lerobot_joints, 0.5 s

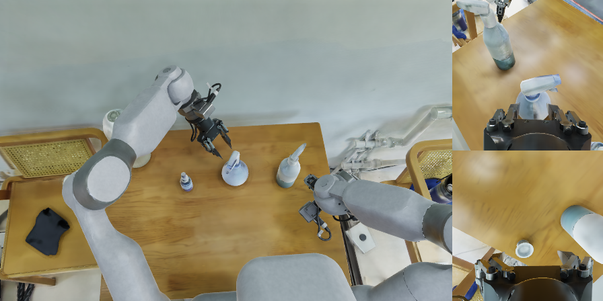R joints -82 -61 39 132 30 -18 -33, 378 -266 95, 31 -17 -94, 77 62 15, 87. L joints 123 72 -75 -62 -70 -23 79, 514 28 159, -31 -43 -85, -74 67 -7, 45. Camera 51 58 1198, 41 -3 -91, -7 -100 0
{"right_j1.pos": -82.4, "right_j2.pos": -61.1, "right_j3.pos": 39.1, "right_j4.pos": 132.1, "right_j5.pos": 30.0, "right_j6.pos": -17.8, "right_j7.pos": -33.3, "right_grip.pos": 99, "left_j1.pos": 123.4, "left_j2.pos": 72.0, "left_j3.pos": -74.7, "left_j4.pos": -62.2, "left_j5.pos": -69.6, "left_j6.pos": -22.7, "left_j7.pos": 79.3, "left_grip.pos": 51}

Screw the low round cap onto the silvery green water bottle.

{"right_j1.pos": -94.9, "right_j2.pos": -72.7, "right_j3.pos": 43.7, "right_j4.pos": 131.1, "right_j5.pos": 28.0, "right_j6.pos": -30.3, "right_j7.pos": -32.4, "right_grip.pos": 100, "left_j1.pos": 123.6, "left_j2.pos": 72.4, "left_j3.pos": -74.7, "left_j4.pos": -61.4, "left_j5.pos": -69.7, "left_j6.pos": -22.8, "left_j7.pos": 79.9, "left_grip.pos": 52}
